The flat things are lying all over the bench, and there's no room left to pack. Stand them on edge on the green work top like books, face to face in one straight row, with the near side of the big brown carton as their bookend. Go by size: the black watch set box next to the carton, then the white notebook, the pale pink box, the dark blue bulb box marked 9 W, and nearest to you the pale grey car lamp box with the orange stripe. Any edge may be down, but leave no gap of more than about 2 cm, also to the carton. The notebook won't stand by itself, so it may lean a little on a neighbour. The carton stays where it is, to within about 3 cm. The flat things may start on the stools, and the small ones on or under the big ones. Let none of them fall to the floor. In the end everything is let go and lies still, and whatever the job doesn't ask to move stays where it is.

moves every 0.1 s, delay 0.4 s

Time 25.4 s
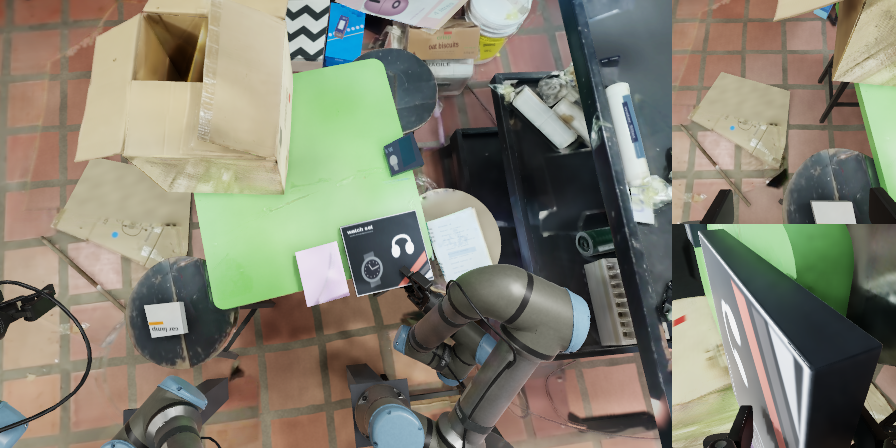C578 R563807274440538570509590458061 L368706260495588547599500511087

R501483501500500500493
R501483501
R500483502501500500494
R500483502
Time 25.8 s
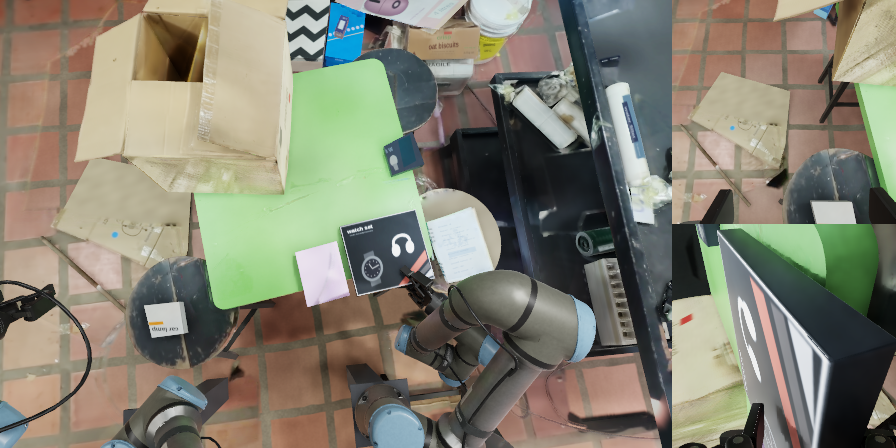C578 R563803274440538570509591459051 L368706260495588547599500511087

R500483503500500500494
R500483503
R500488502
R499489503
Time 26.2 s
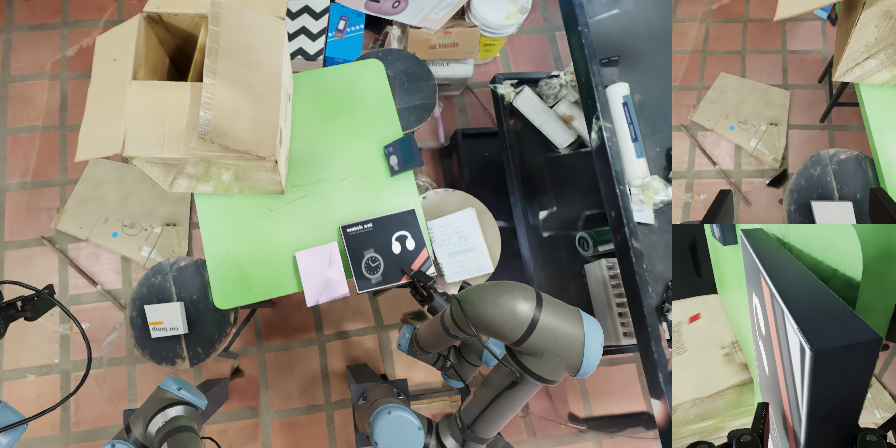C578 R563797274440538570509591459044 L368706260495588547599500511087

R499488504
R498484506500500500493
R499484506500500500493
R499489504500500500493
